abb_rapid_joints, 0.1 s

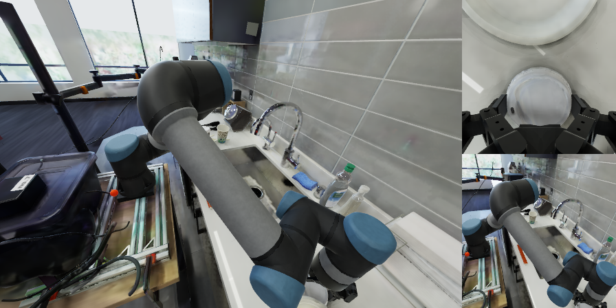R joints -238 -43 77 -124 -90 -104, 499 -557 15, 0 0 -100, 71 -70 0, 79. Camera 201 -607 565, 31 77 -56, 94 -34 5
MoveAbsJ [-238.4,-42.7,76.9,-123.9,-90.1,-103.6], vmax, fine, tool0;
g_MoveTo 79.0;

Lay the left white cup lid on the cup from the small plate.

MoveAbsJ [-237.0,-44.8,76.2,-121.2,-90.1,-102.3], vmax, fine, tool0;
g_MoveTo 70.0;
